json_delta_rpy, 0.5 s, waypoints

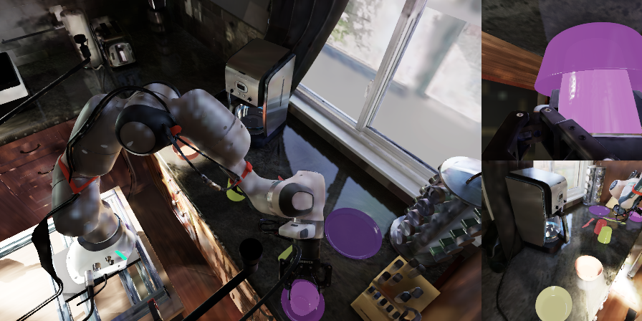R 382 -515 61, -51 -62 -60, 77 -64 0, 72. Camera 107 -614 915, 37 54 -76, 82 -57 0

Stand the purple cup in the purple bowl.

{"arm": {"position": {"x": -1.0, "y": 2.0, "z": 2.0}, "rotation": {"roll": 0.3, "pitch": -0.2, "yaw": 0.0}, "grip": 1.00}}
